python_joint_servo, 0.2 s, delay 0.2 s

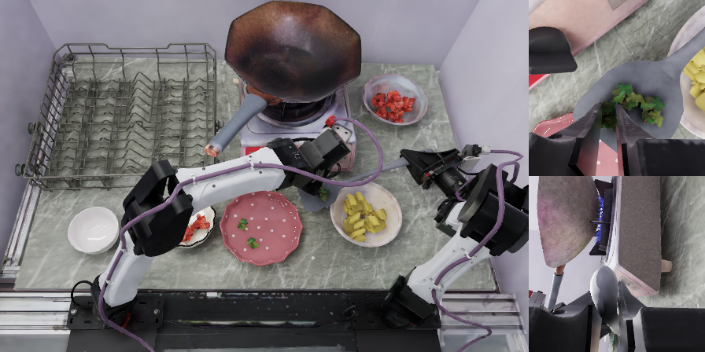R joints -37 106 27 73 -66 75, 348 -357 123, 88 48 -3, 5 -16 -99, 13. L joints -61 120 102 -39 -17 -22, 281 -121 106, 51 -32 -80, -55 -83 -2, 14. Camera -179 23 956, 48 -4 -87, -1 -100 4
right.servo_j([-0.650, 1.855, 0.468, 1.270, -1.149, 1.302])
right.gripper.move(0.013)
left.servo_j([-1.057, 2.096, 1.775, -0.673, -0.289, -0.382])
left.gripper.move(0.014)

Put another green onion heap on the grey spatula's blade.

right.servo_j([-0.650, 1.855, 0.468, 1.270, -1.151, 1.305])
right.gripper.move(0.000)
left.servo_j([-1.050, 2.098, 1.791, -0.675, -0.263, -0.364])
left.gripper.move(0.000)
